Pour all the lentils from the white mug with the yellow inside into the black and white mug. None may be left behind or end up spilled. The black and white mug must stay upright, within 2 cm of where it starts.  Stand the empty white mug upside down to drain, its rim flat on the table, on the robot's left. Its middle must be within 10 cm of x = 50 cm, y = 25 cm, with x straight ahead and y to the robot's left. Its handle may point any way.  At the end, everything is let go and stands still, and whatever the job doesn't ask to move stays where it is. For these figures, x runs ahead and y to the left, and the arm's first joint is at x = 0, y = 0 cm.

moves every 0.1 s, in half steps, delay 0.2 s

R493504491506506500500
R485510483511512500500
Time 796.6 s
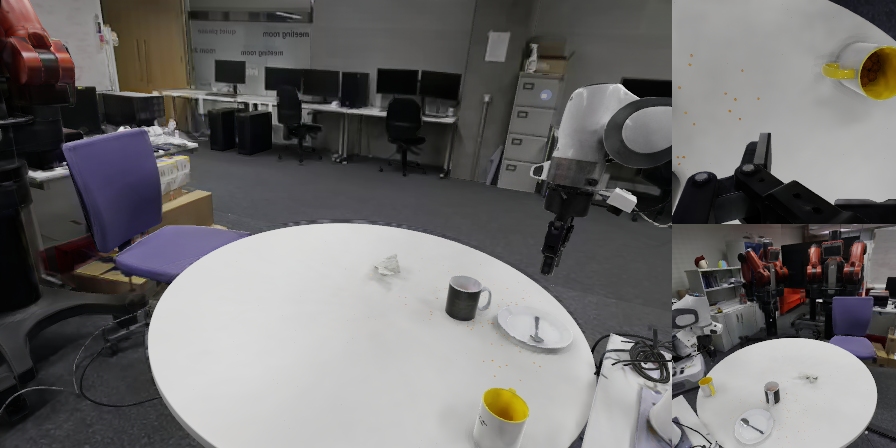C523 R608592419493599485441483421087e709498363

R469520464523528501500
R455530446534540501500
R446536429544550502500
R443540422551556503500
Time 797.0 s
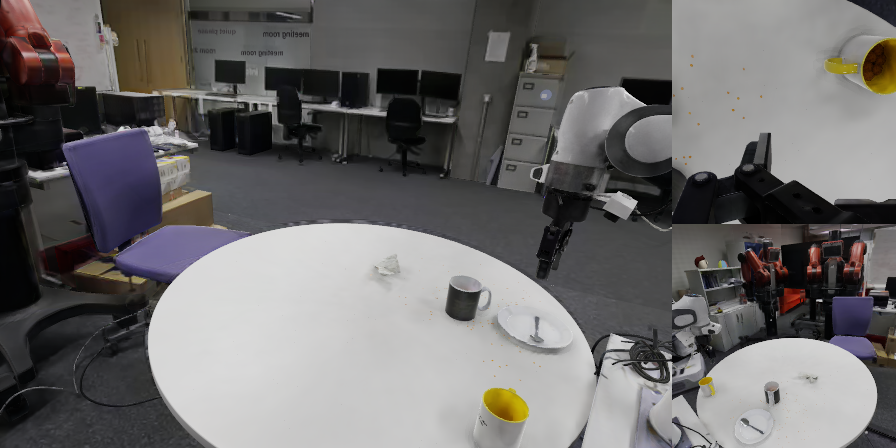C523 R604595416494600493433491426087e709499360

R443542422552560503500
R442544423552562505500
R441546427552562505500
R436546432551562503500
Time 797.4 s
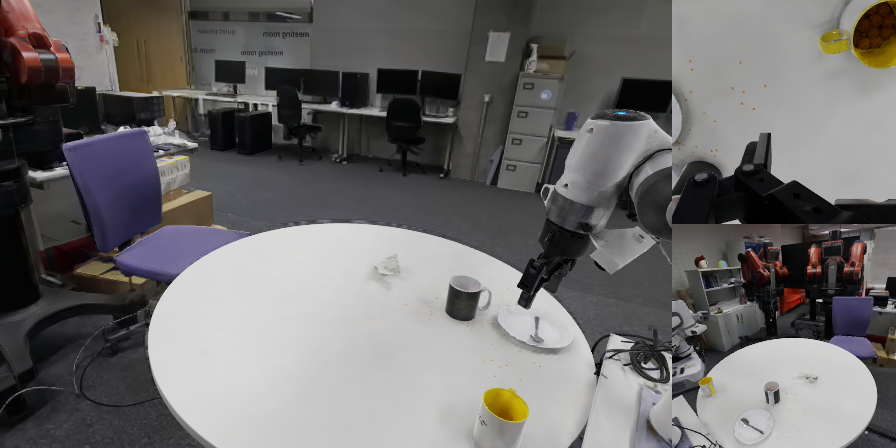C523 R596601402496598521415508447087e706501351

R431546436549562502500
R423548433547562501500
R425550429546562499500
R424550425544564498500
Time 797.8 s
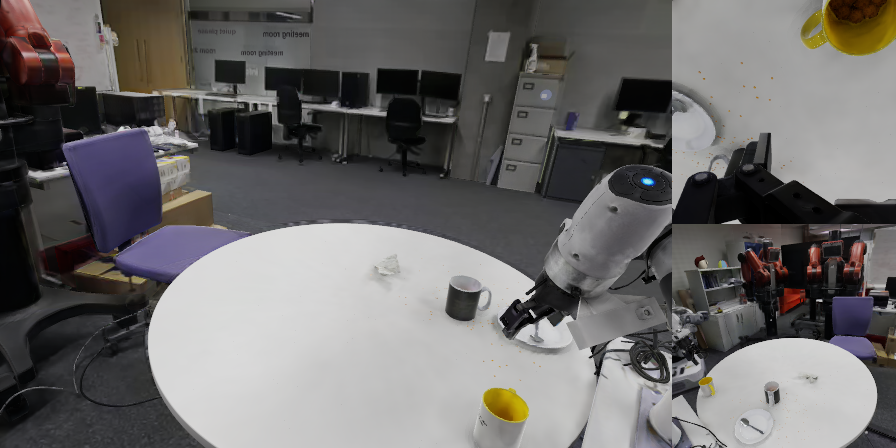C523 R588609392504588548403516479087e693503341

R425550423544564498500
R425550423546564499500e328600407
R429552429550564498500e338640399
R434560433555564498500
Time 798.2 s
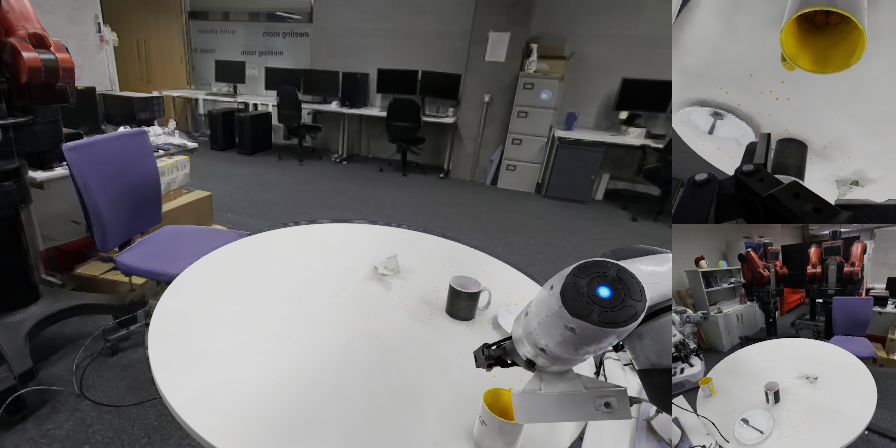C523 R579618381522575562402517514087e670510330

R448574447555560496500
R458588460556556494500
R474584483550546494500
R487576501541540495500
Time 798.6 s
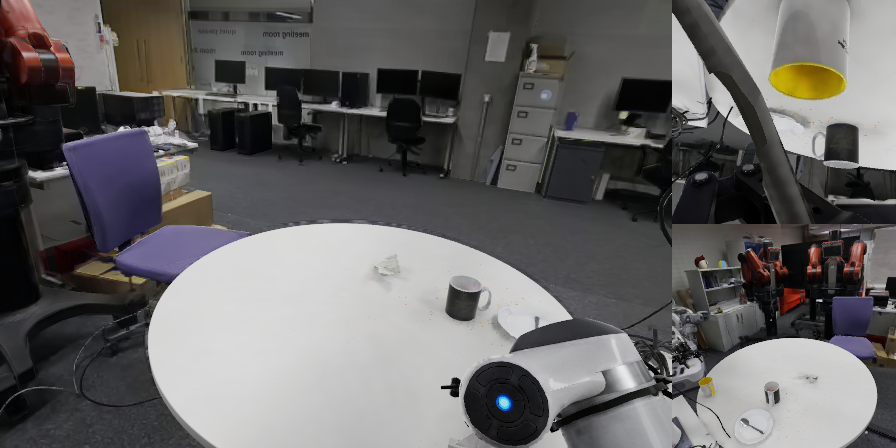C523 R574625372541562567411511544087e652525321

R494552509531530497500
R497532507522522498500e458582492
R496514499512514498500
R494506489504510500500
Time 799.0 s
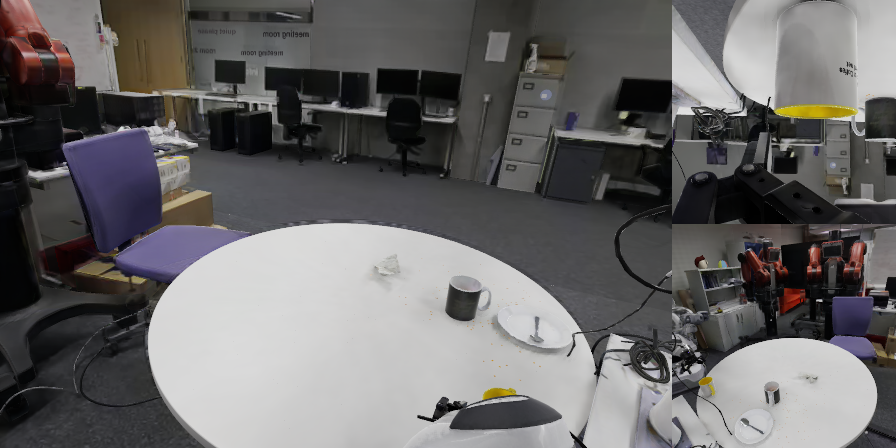C523 R573637374556546569422502562087e640545316

R492500486502506501500
R492498488
R493498491
R495498491
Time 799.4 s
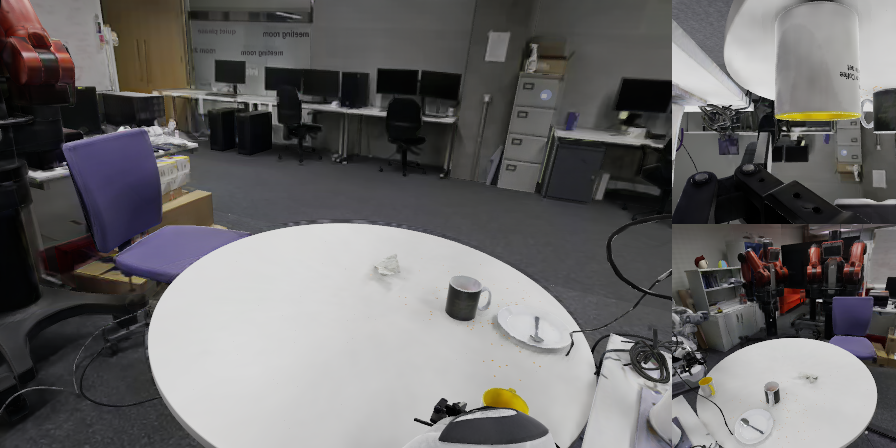C523 R573637374557544569423500563087e638549315

R494500493
R494500498
R496500500
hold
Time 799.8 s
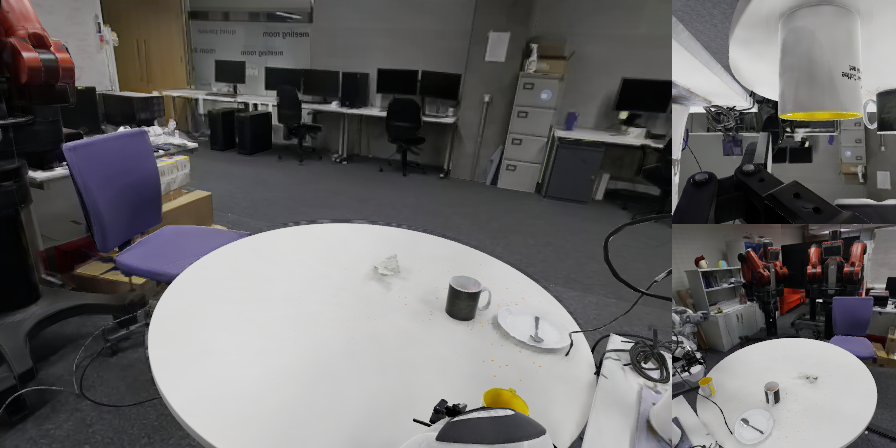C523 R573637373558545568424501565087e638549315

hold
hold
hold
hold
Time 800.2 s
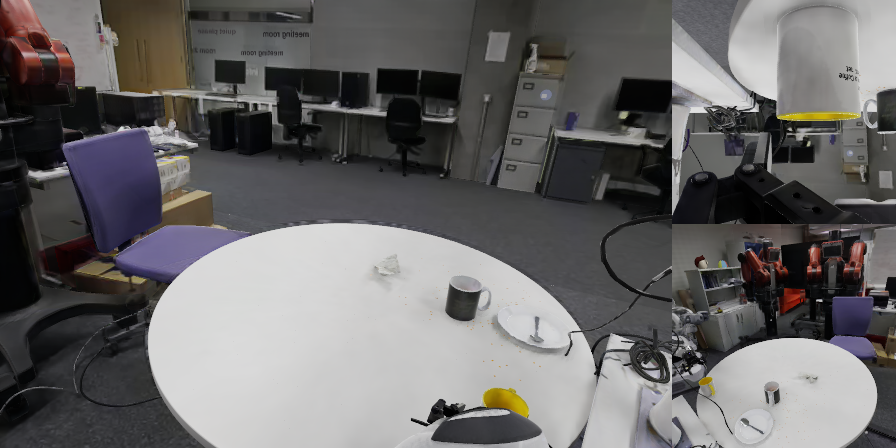C523 R572637373559544568424500565087e637550315

hold
R510512508501500498500
R518524516504500495500
R533548537507500492500
R550570554511500489500
R559578568510498491500
R560578577509496493500
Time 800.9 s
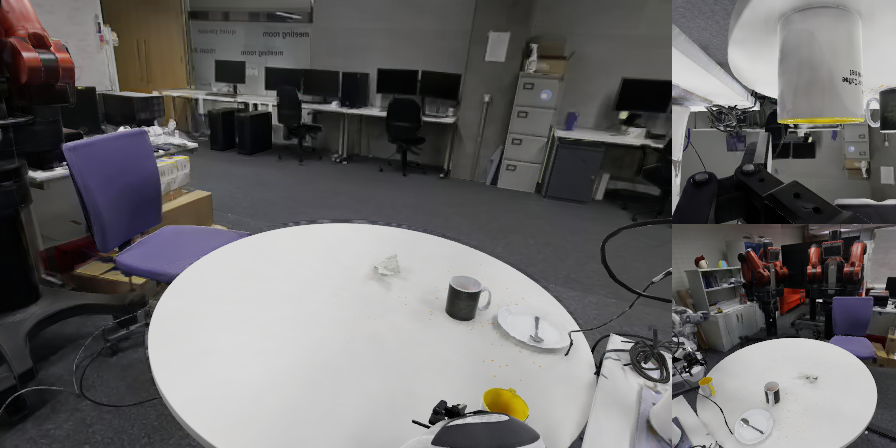C523 R576641376561541568425501566087e637553315

R554564571503496497500e517532485
R549550562e521520485
R541534548
R538526541498494499500
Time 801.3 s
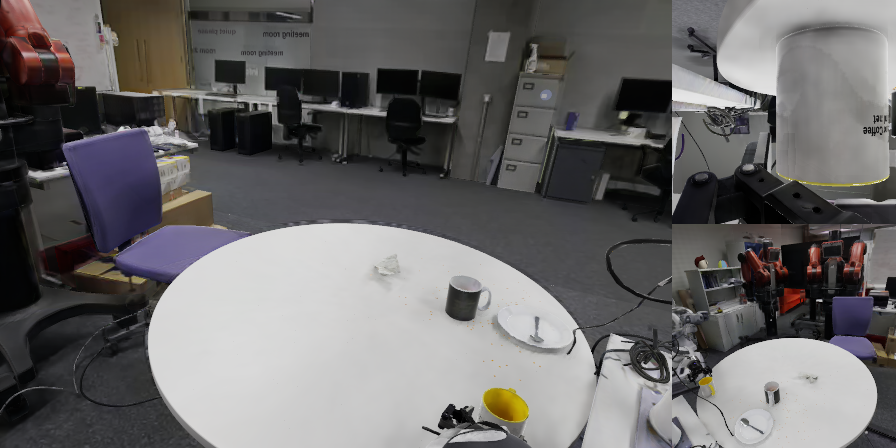C523 R584651386563536569426499567087e637559313

R532522532496494499500
R529522529496494499500
R522516520496492499500
R516512515496492499500
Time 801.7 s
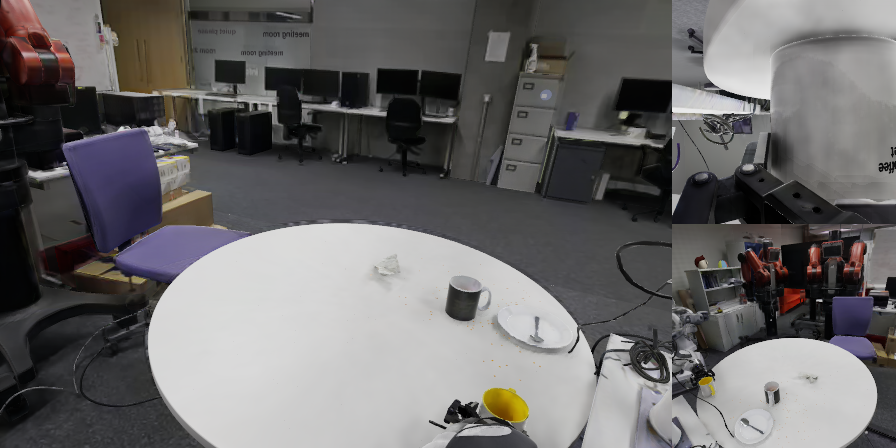C523 R588654391563535569426499568087e639561312

R512510509494492498500
R509510506494492498500
R509508506494494498500
R509508506494494498500
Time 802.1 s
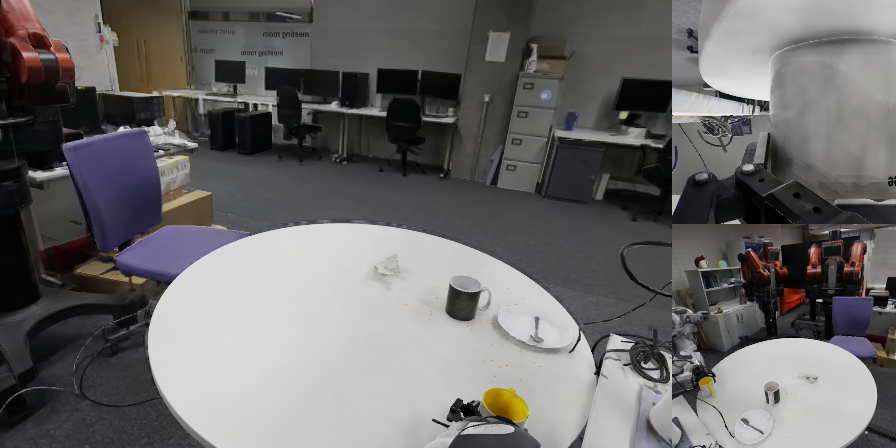C523 R589654392563535570426499567087e639561312

R509506504496496499500
R506504500
R505502498
hold
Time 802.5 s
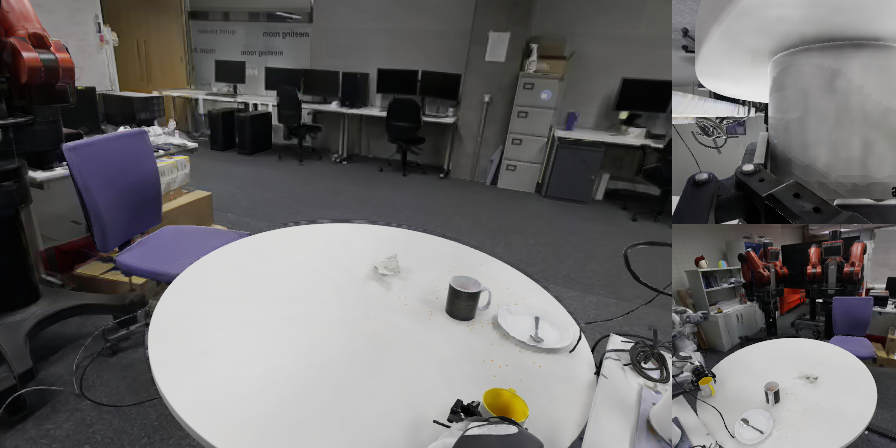C523 R589655393561536571424500565087e640561312

hold
hold
hold
hold
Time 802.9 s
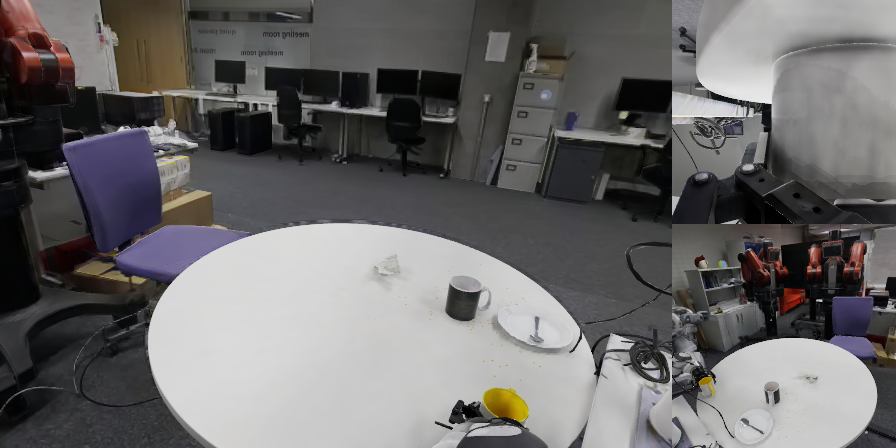C523 R590655393561536571424500565087e641561311

hold
hold
hold
hold
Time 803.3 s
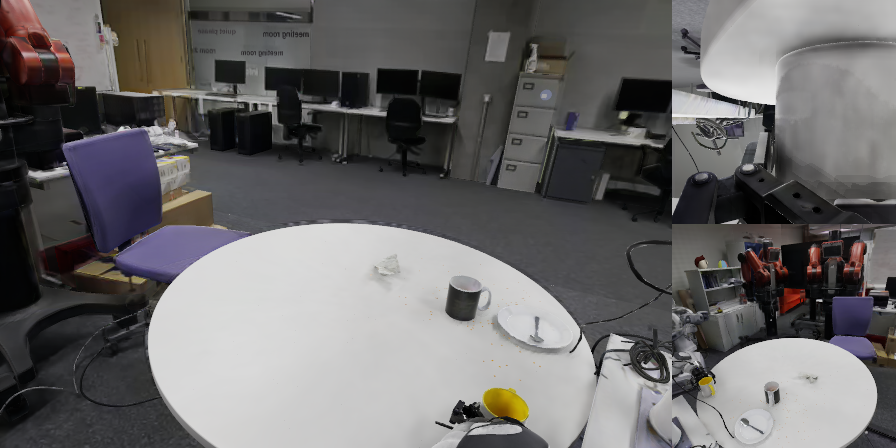C523 R590655393561536570424501565087e641560312

R497502501500500500460
R497502501500500500460
R499502502500500500460
R499502502500500500460
R500484506500500500460
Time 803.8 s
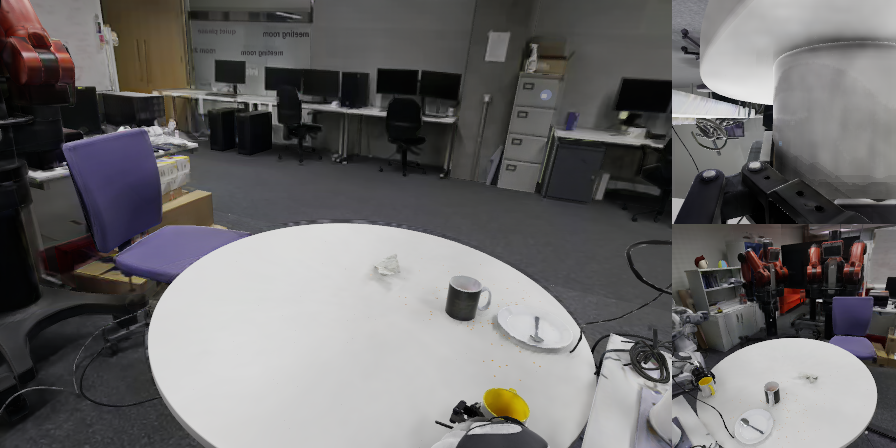C523 R590655393561537570424501565082e640560312

R501466509500500500460
R511438537499498497490
R520408564497496497490
R534390599495492491490
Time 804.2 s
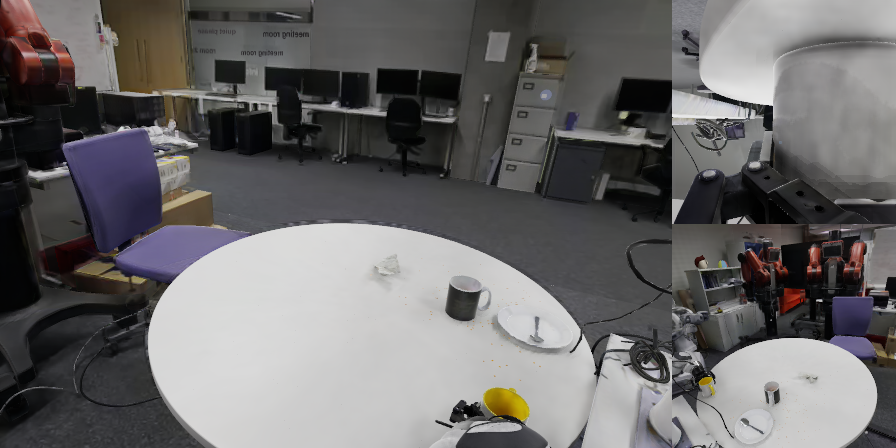C523 R590655394561537570424501566082e641558312

R545384621492488488490
R558394632489486485490e539450494
R564404639488484482490e532460495
R564414643487480480490
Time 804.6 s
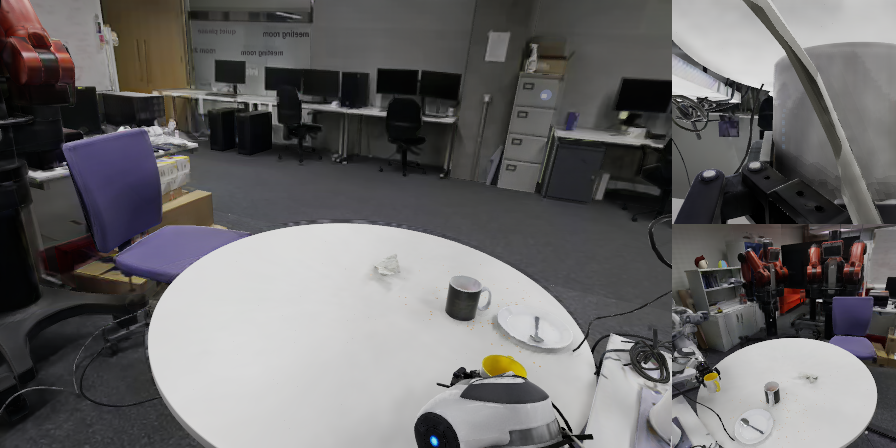C523 R594643410560538570423507563082e641552313

R561422646485478477490
R561428646484478474490
R558434647481478471490
R555442650478478468490
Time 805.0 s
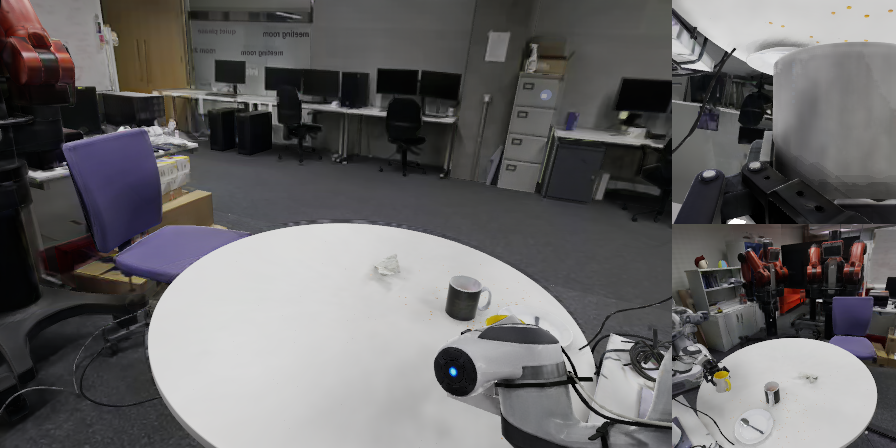C523 R602635429558539571419517557082e641548314

R553446654476478467490e445484536
R552452656473476464490e432488548
R552454656472474461490
R549458655472472457490
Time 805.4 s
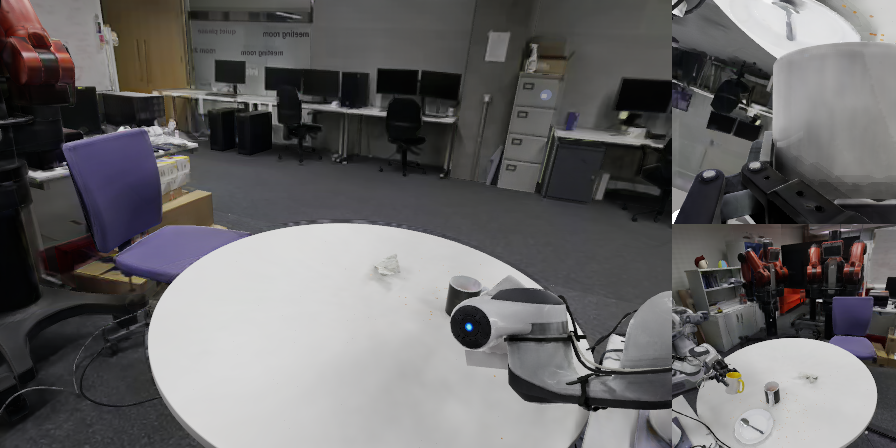C523 R611630454556539573418538543082e632545320

R546462651469472453490
R539468636469472453490
R531470622471472454490
R522474597474474457490
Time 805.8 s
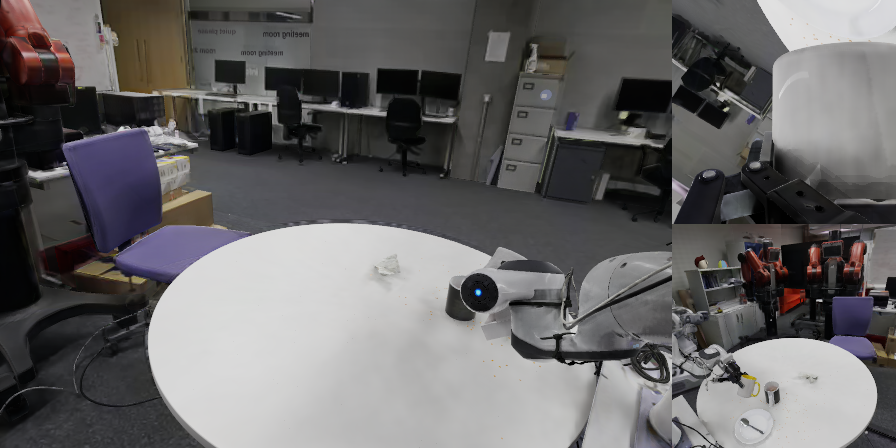C523 R619629474554539574423558526082e621544330

R512474578479476461490
R500474554485480468490
R490472537489484472490
R486470525495488481490
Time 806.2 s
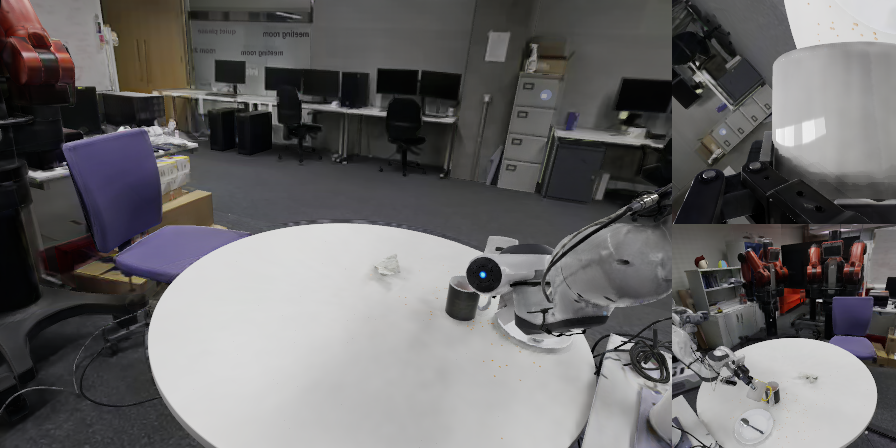C523 R625630488553540574434575506082e611543342

R484470518499492487490
R487470516502494490490
R489468517503496493490
R490468515505496493490
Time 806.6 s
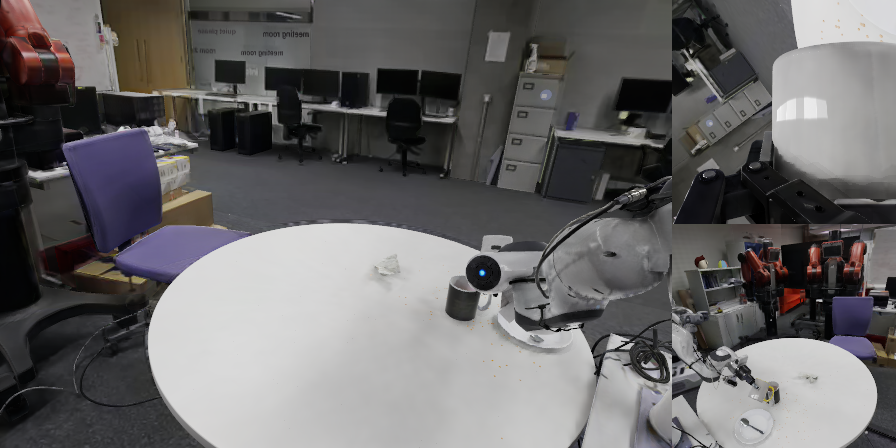C523 R625630489553540575438579501082e610543345

R490468515505496493490
R492470516505498493490
R495474513504498495490
R499482508
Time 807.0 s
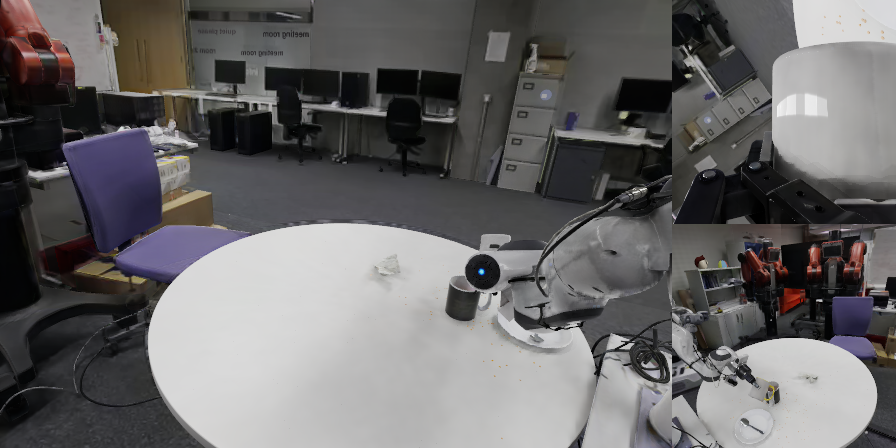C523 R624628490552540575439580500082e610543345

R501488503
R502494501
R503496499
hold
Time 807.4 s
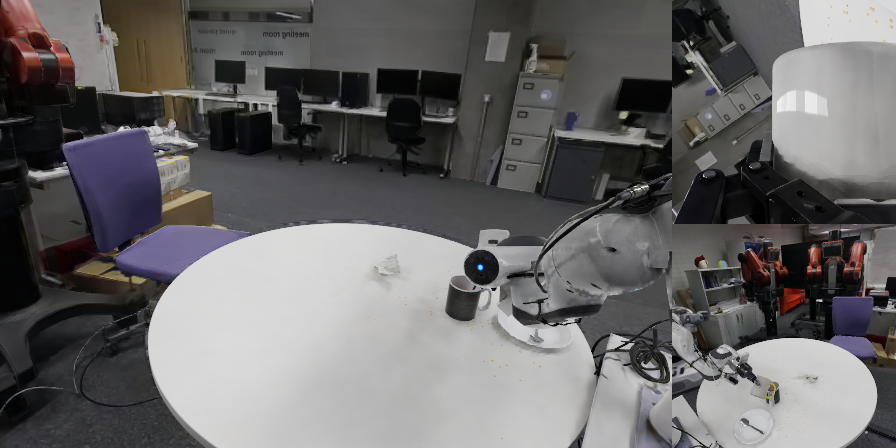C523 R623626492553539576440580501082e610543345

R500500496
R500502496
R500502496
R501504496
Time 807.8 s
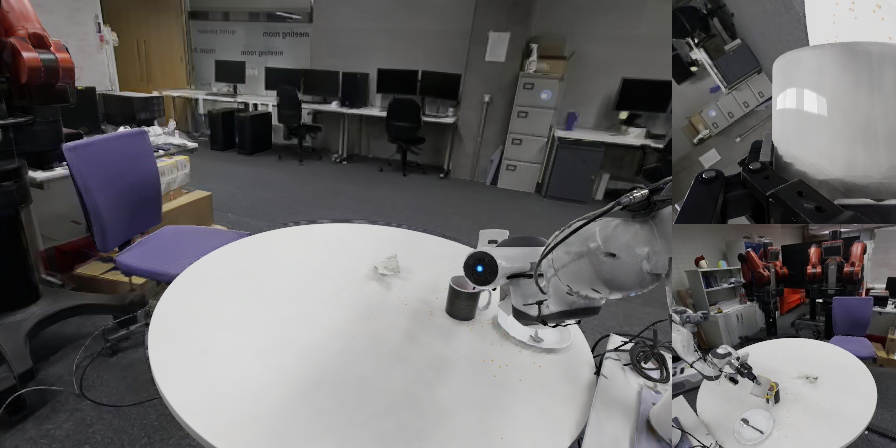C523 R623625492553537576441581501082e610544344

R503504497
R503504499
R503504499
R503504499
R503504499
R503504499
R503504499
R501504498
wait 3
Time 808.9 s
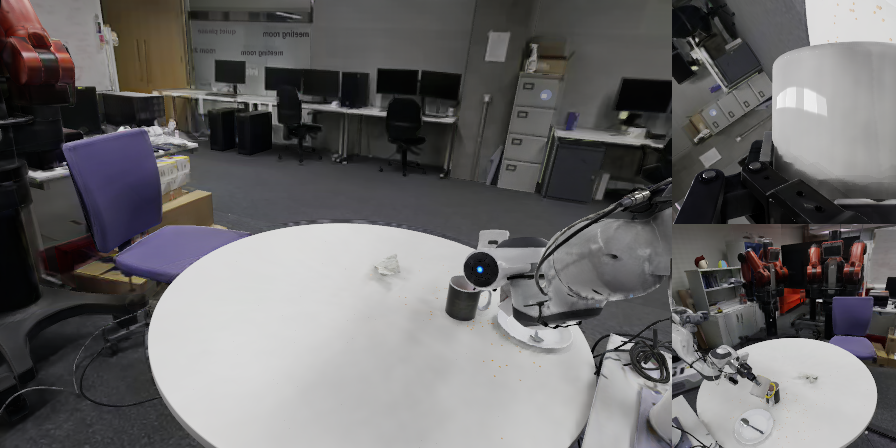C523 R623626492553537576441581501082e610544344

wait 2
R497504501494496493490
R496506505491492486490
R494512510480484469490
R489514517472478452490
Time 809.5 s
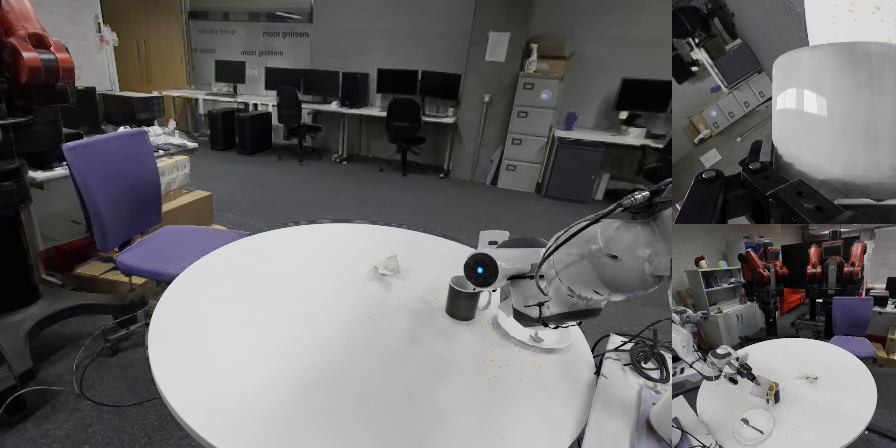C523 R623626491553537576442581501082e610544344

R483516526463474442490
R479516531460474437490
R477512532460476439490
R476508529463478442490
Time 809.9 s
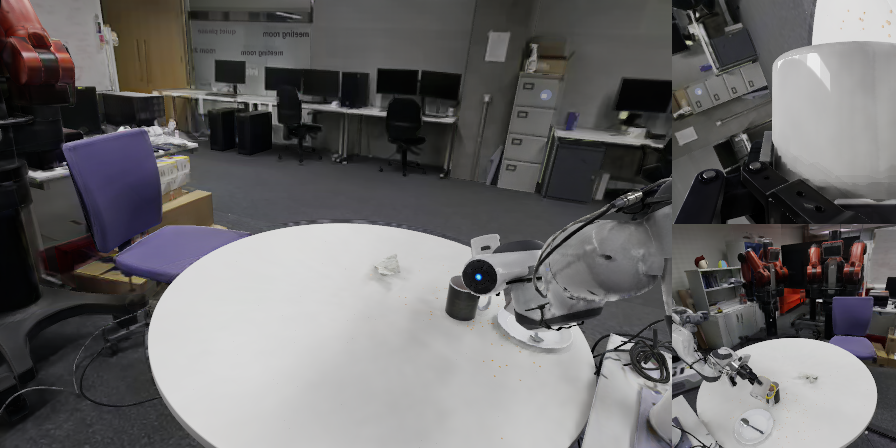C523 R623628493553534578465592483082e608544346

R473502524467480448490
R476500518470482452490
R476498516474484457490
R477496515477488461490
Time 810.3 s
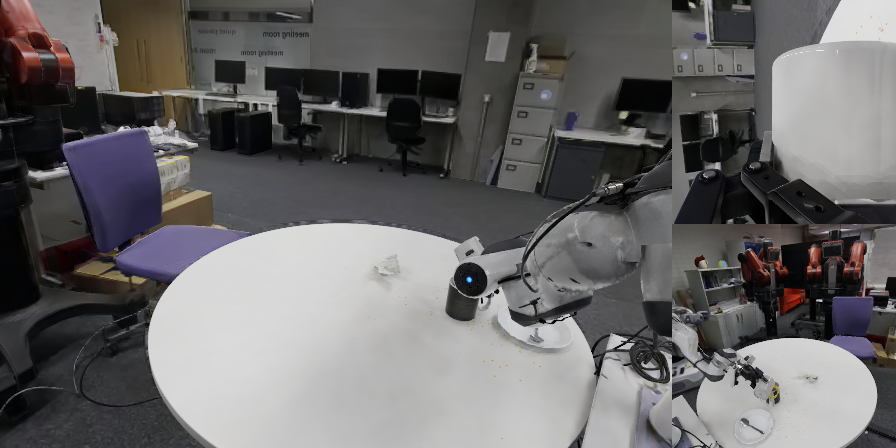C523 R620629496553532578492594467082e606543351

R478496513478490463490
R478494513480490464490
R477494515479490466490
R477492515481490467490
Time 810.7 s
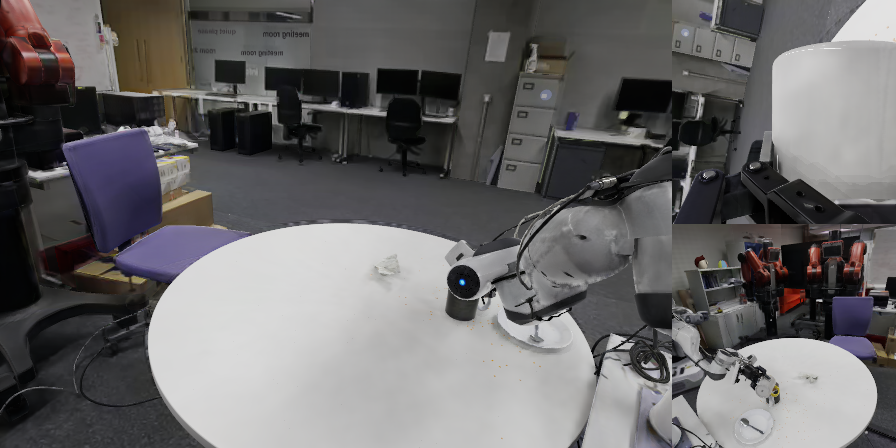C523 R618629497554529579512590459082e605543353

R477492515481490467490e495486524
R476492512482492465490
R476492512483492466490
R475492514483492466490
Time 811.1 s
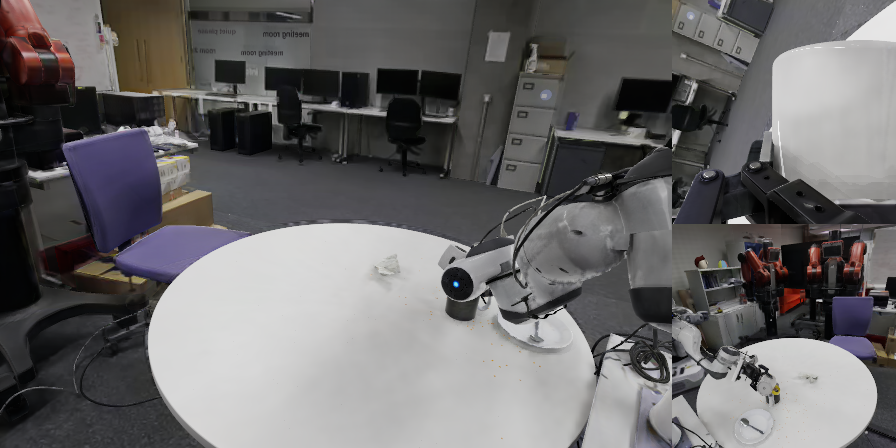C523 R616628498554527579527584453082e605542355

R475490514483490466490
R475490514483492466490
R475490514483492466490
R473492513483492466490
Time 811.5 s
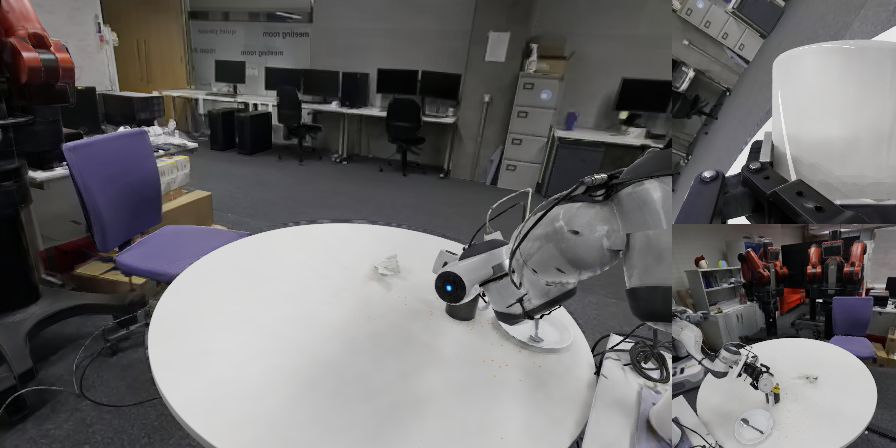C523 R613628499555523580542575449082e604543356

R473492513482492465490
R474492511481494467490
R477492510483494472490
R479494509484496474490
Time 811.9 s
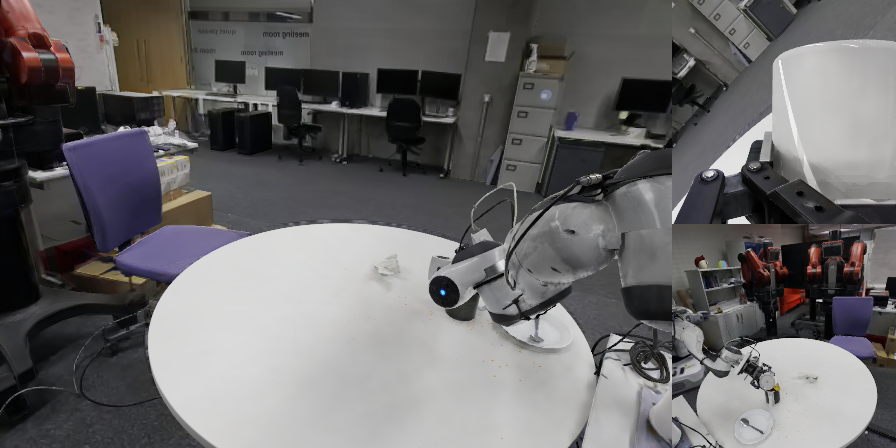C523 R611627500555519581556563447082e604543357

R484494507488498482490
R487494506491500490490
R489494506493500495490
R489494506495500496490
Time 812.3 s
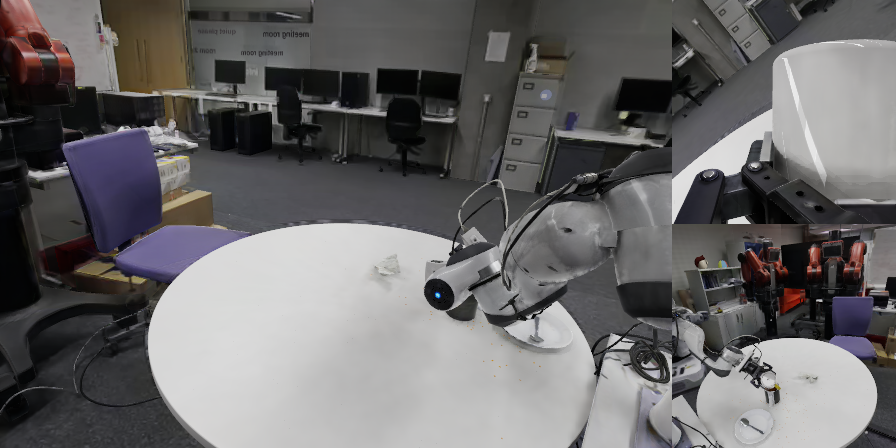C523 R610627500556518581562555445082e603543359

R491494505495500496490
R491494505
R491494505
R495496502
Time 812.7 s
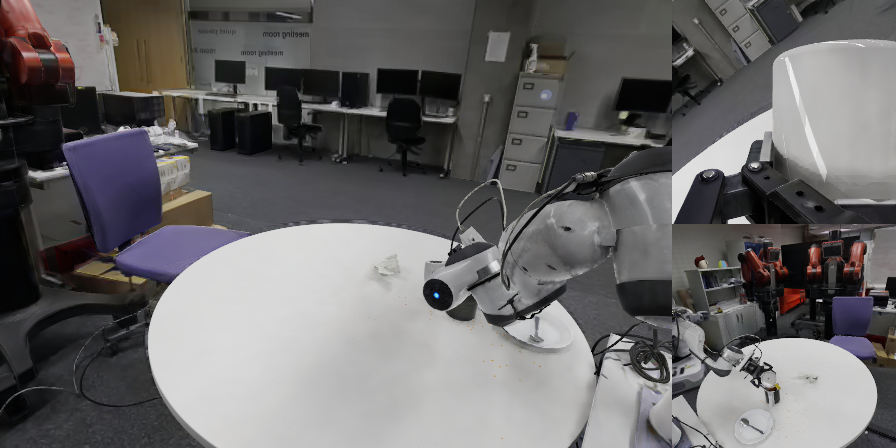C523 R609627500556518581563554445082e603543359

hold
hold
hold
hold
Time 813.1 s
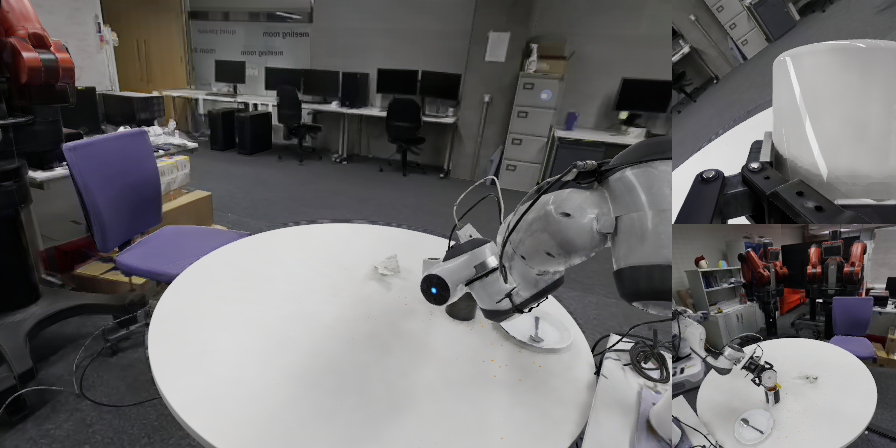C523 R608626501556519581563553443082e603540361

hold
hold
hold
hold
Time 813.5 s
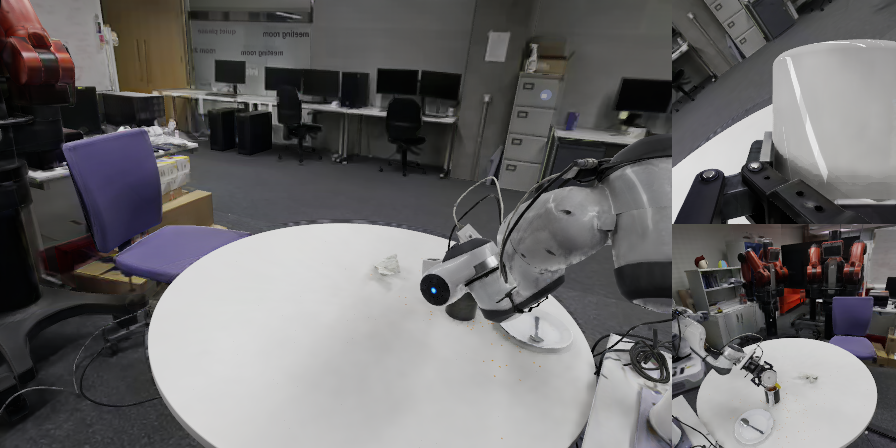C523 R608626500556519580563553443082e604540362

R496488494498498495490
R490478487495496490490
R468468462488490480490
R445460438482486474490
R414464402476480469490
R394472377472476467490
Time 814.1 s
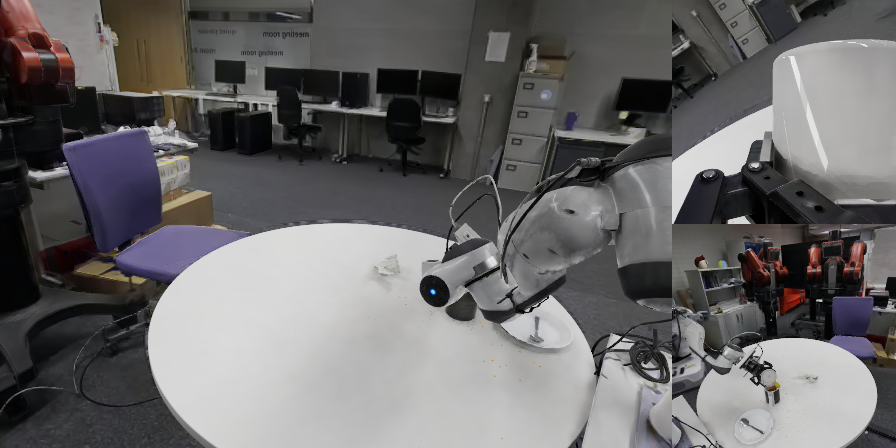C523 R605624498555518582570544444082e606537359

R383488361472474467490
R379502354474474468490e547466446
R380516356479476470490e536488447
R383526360482478474490
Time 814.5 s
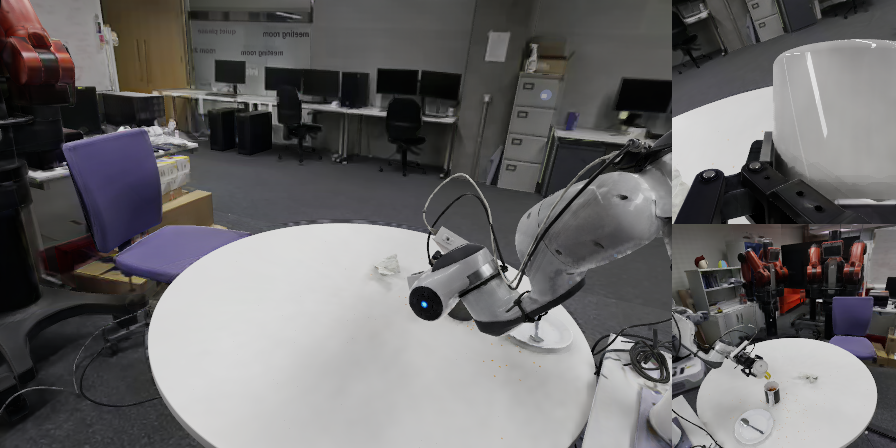C523 R588621479547519586583525450082e612532352

R384538364485478477490
R385546367487480480490
R387554372488482482490
R389562377491484484490e491570458
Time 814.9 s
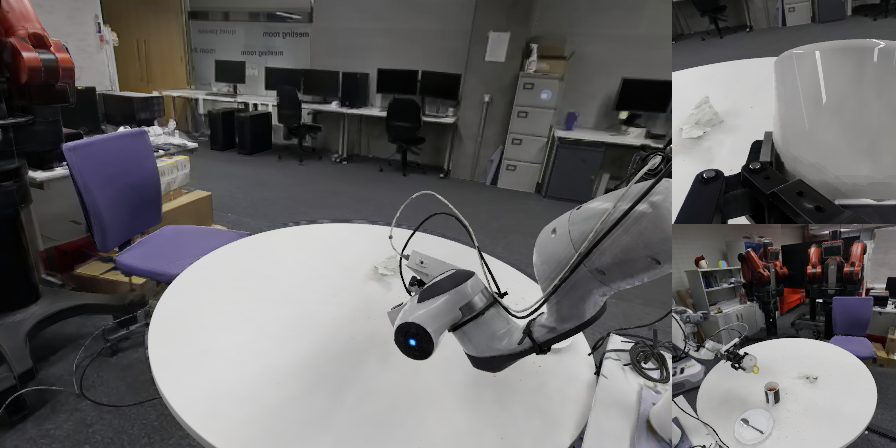C523 R570626458537521590591510460082e615532345

R401572392494486487490e485586456
R411580405498486488490
R429582425503490493490
R442582439505492493490
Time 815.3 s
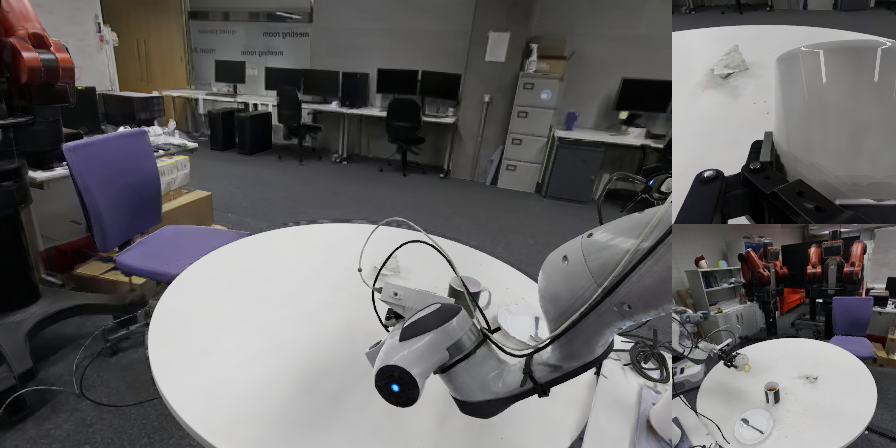C523 R557633441532524592594502467082e615536342

R457576457504496495490
R466570472
R478562485
R483556493
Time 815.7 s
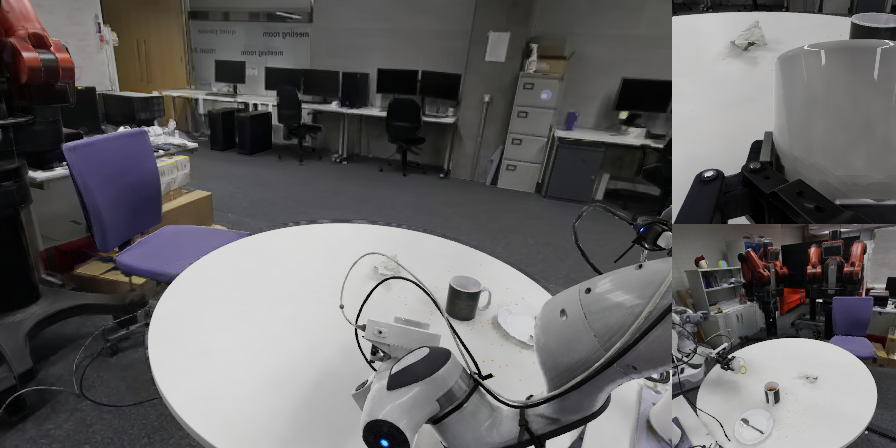C523 R549644431527522594596500472082e613547338

R488550497497502501490
R492546499495502502490
R493548495488502504490
R494550493483502506490
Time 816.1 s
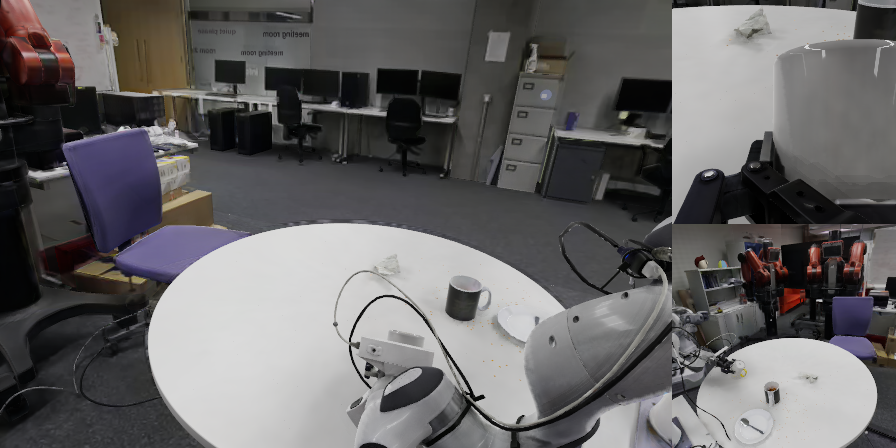C523 R548651430527521594596499472082e611553338

R490556487477502508490e494502509
R488566482470502510490e494498510
R485572473468502511490
R485574466470500512490
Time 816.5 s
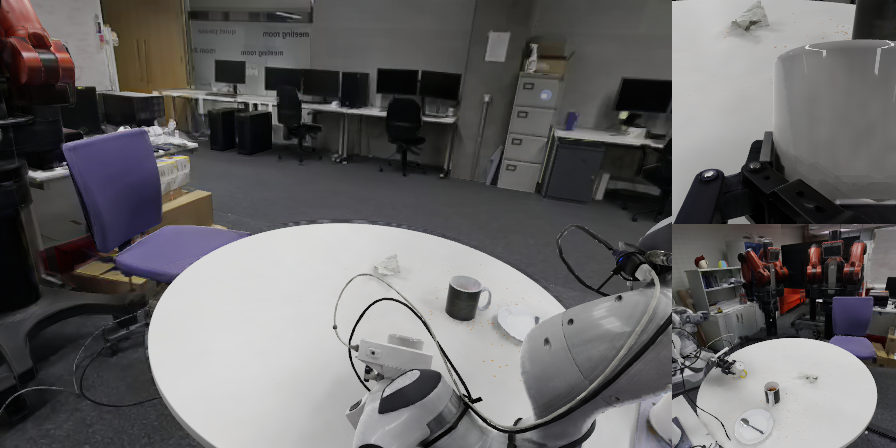C523 R547653429528525593596499471082e610554339

R485574462472500511490
R482576452472498511490
R481576445475498509490
R479576438475498509490
